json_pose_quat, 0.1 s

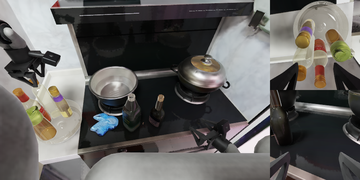R 370 -233 96, 84 52 -17, 53 -85 0, 77. L 436 416 303, 1 1 -100, -100 -4 -1, 54. Base. Camera 62 60 637, 70 -1 -72, 0 -100 2
{"right": {"position": [0.370, -0.233, 0.096], "rotation": [0.178, -0.734, -0.211, -0.620], "gripper": 0.077}, "left": {"position": [0.436, 0.416, 0.303], "rotation": [0.007, -0.722, 0.692, -0.001], "gripper": 0.054}, "base": [0.000, 0.000, 0.000]}

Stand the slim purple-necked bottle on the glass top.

{"right": {"position": [0.370, -0.232, 0.096], "gripper": 0.078}, "left": {"position": [0.464, 0.415, 0.302], "rotation": [0.005, -0.720, 0.694, -0.001], "gripper": 0.055}}
